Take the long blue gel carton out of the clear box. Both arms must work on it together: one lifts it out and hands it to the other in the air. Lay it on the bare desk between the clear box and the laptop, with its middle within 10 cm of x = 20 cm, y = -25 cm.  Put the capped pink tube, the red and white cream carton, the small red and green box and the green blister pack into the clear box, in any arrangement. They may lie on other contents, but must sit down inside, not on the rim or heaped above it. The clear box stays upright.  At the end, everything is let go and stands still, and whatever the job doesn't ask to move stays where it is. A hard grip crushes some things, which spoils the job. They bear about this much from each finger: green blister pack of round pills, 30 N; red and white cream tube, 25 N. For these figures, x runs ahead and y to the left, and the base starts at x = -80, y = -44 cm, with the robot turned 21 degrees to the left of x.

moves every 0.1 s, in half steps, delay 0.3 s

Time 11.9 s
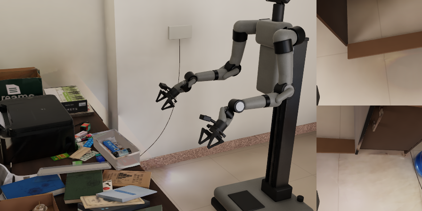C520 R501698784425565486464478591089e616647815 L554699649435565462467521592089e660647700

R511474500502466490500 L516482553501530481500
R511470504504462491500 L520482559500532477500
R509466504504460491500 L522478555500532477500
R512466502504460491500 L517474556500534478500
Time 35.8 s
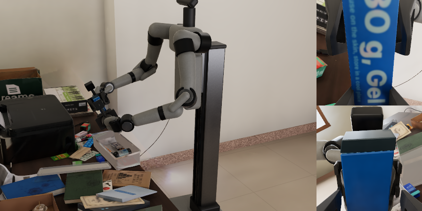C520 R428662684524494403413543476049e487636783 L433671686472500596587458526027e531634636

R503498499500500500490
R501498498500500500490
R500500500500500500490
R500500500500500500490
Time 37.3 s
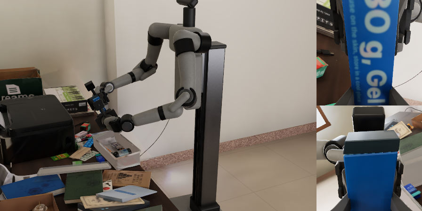C520 R429662683525494403413542475029e487636783 L433671685471500596587458526027e531634636

hold
hold
hold
hold
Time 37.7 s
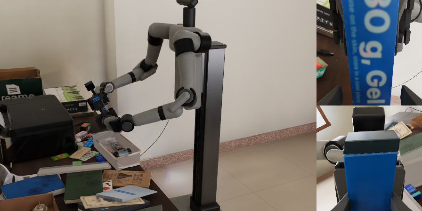C520 R429662683525494403413542475029e487637783 L433671686471500596587458526049e531634636

L505498480
L512498460
R498500506504498501500 L518498436496498499500
R497504509507498505500 L527502423492496497500
R498508512511498506500 L529500421494496498500
R497504508507498505500 L520498450
R496506511511494506500 L526494456492494499500
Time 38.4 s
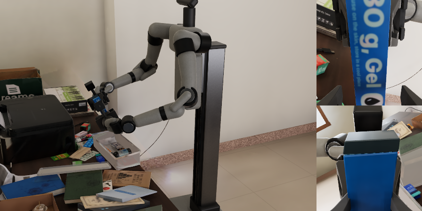C520 R429662684525495403413542476029e487636783 L435671678471500596587458526049e533633634

R493510519516492510500 L534488446485492499500
R491512525521492514500 L539490429482488498500
R495510521516496510500 L527496441486488497500
R497510520514494509500 L530496451486490497500
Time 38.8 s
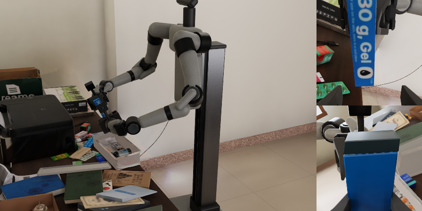C520 R428664686527503404411540476029e486634785 L440669669470503595587460529049e538629629

R497514520518492510500 L534490446484488499500
R492512523519492513500 L541486432479486499500
R493506519514494509500 L530492445484490499500
R498508518514494509500 L532494452486492497500
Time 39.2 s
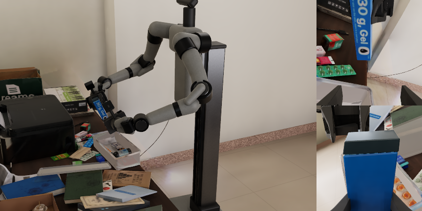C520 R427667690529514405410537478029e484631787 L445667659464511593585462537049e545624623

R499514521518492510500 L535490447485488499500
R493514525519492511500 L540488433480486497500
R493504519514494509500 L530494449484490497500
R495506520514494509500 L531492454484492497500
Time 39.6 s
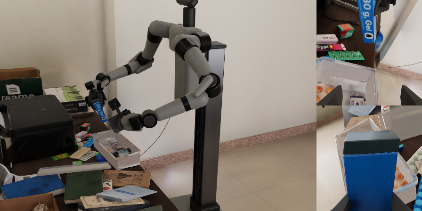C520 R425671694531528409408532478029e481627789 L452664647457521588582467547049e554614617

R497512522518492510500 L535488447484488499500
R493514525521492512500 L541486432480488497500e512406483
R494504517514494509500 L528490448484492497500e506430489
R494504517514494509500 L531494454486492497500
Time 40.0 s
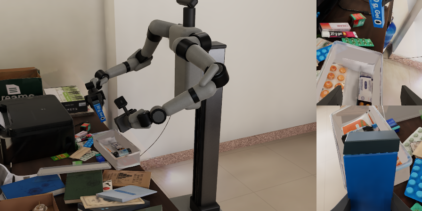C520 R424673698532538413407529478029e480624790 L458662639452528583579471555049e559603613

R497512522518492510500 L537492449485488499500
R493512525521490514500 L544490435480486495500
R493504519514494509500 L528488450484490497500
R494504517514494509500 L524484449484492499500
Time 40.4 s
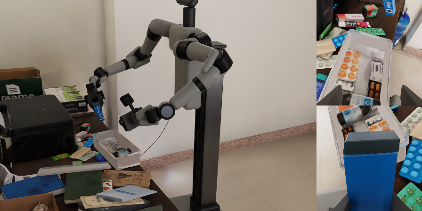C520 R423676702532552421406524477029e478621792 L464658627446536576574479563049e560587610

R495510521518492510500 L527480440483488500500
R493512527519492511500 L538480426480486497500
R493504519514494509500 L523482445484490499500
R495506520514494509500 L522480448483490500500
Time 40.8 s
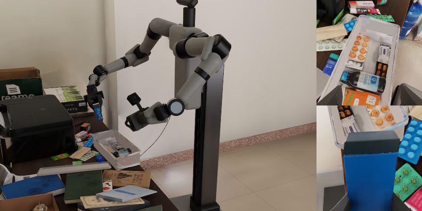C520 R422679706532563429405520476029e477618792 L471656618442544569570484569049e558574611

R495512521518492510500 L528480442483488500500
R491512526521492513500 L538480426480486497500
R492504518514496509500 L521480446485490501500
R489508526519494513500 L517482457487492502500
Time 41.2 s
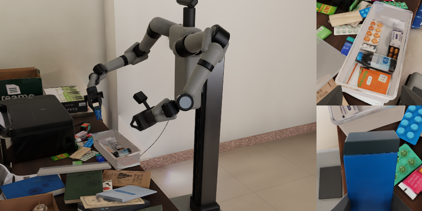C520 R421682711530572438405516473029e476615793 L478654608438551560566490575049e556565613

R488518536528490518500 L521484458487490500500
R486520542531488521500 L516488465490492499500
R482518540531490521500 L503488480494496500500
R481518542531490521500 L496494492
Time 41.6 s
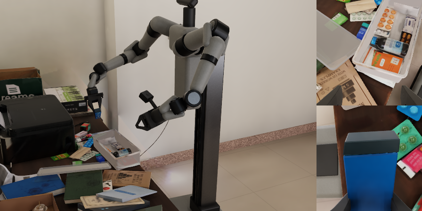C520 R420685716527582450405513470029e475613793 L483651599435555552561497579049e556561615

R480518540530490523500 L498496493
R478516539530490523500 L498496493
R480516540530490523500 L498496493
R481518536529490521500 L499496496
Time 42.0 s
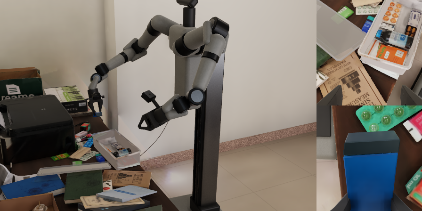C520 R418691724518594472407507465029e474610793 L485651596435557550560499580049e556559615

R483520532525490519500 L499496497
R485528520516494514500
R488538511507498509500
R492546504
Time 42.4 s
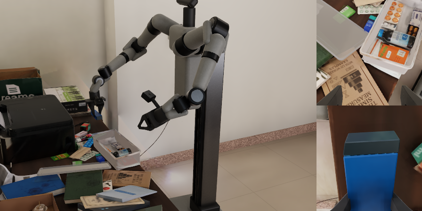C520 R415696733506600494409503458029e473608792 L484650596434558549559499581049e556559615

R501552498
R506544496
R502528494
R495510496499500502518
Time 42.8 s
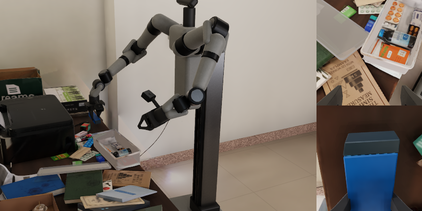C520 R413703735500600500410500457029e472611790 L484650595434558548559500581049e556559615

R494502498499500502518
R494498498499500502512
R496498499
R496498499
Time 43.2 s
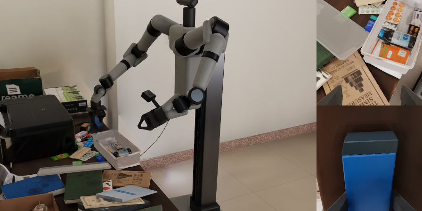C520 R415709735502600500410501457039e473615788 L484650595434558548559500581049e556559615

R496498499
R496498499
R498480499
R497462501
R497436501
R497422503
R501434504501504498500
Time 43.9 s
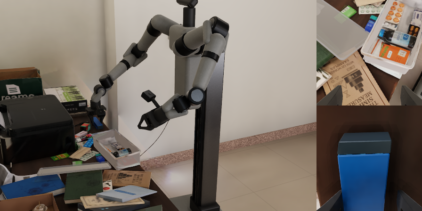C520 R414708734500600499410500456045e473614788 L484650595434558548559500581049e556559615

R498454499497514497515
R498466495493524496515
R493474489489530496509
R492482487489532496500
